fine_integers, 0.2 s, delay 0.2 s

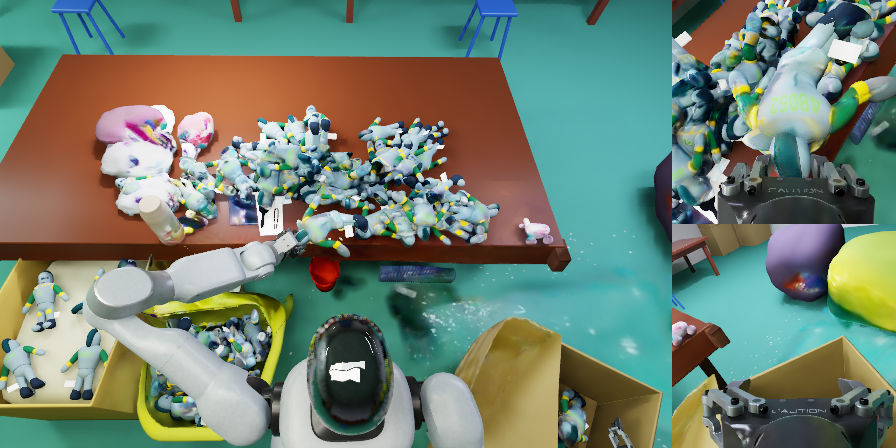R -74 -780 503, 61 -56 -56, -77 -60 -24, 100. L 543 111 533, 61 -36 -71, -75 -54 -38, 45. Camera -81 33 1673, 51 -3 -86, -4 -100 1
-7431,-77986,50328,22647,-12894,13500,9990,54302,11132,53268,-24705,14953,-11999,4453

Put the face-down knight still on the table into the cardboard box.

-7429,-77984,50325,22645,-12903,13496,10093,49982,-6008,52058,-20666,20914,-12519,0
